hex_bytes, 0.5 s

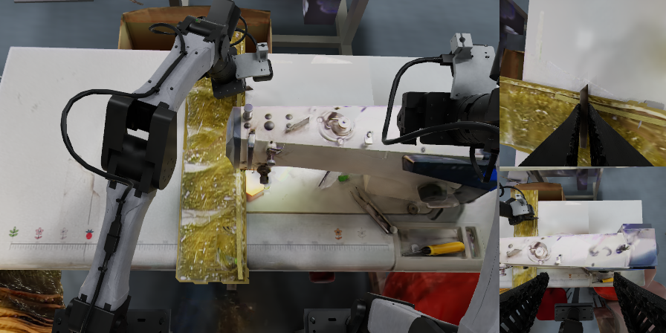R 290 523 298, 1 88 47, 100 -1 -2, 93. L 9 815 540, 33 93 18, 18 13 -98, 12. Camera 845, 4 92 39, 100 -4 0

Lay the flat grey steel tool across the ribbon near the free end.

8008008008008008000108028007FF800800800EAC
